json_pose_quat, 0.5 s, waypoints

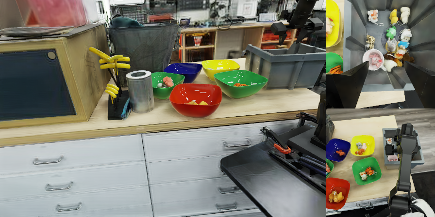R 376 -289 213, 31 -22 -93, -45 -89 6, 67. Camera -187 581 387, 81 -33 -48, -41 -91 -6
{"arm": {"position": [0.376, -0.289, 0.213], "rotation": [0.074, 0.956, -0.219, 0.178], "gripper": 0.067}}

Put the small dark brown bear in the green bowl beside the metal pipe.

{"arm": {"position": [0.360, -0.318, 0.208], "rotation": [0.077, 0.956, -0.234, 0.158], "gripper": 0.066}}
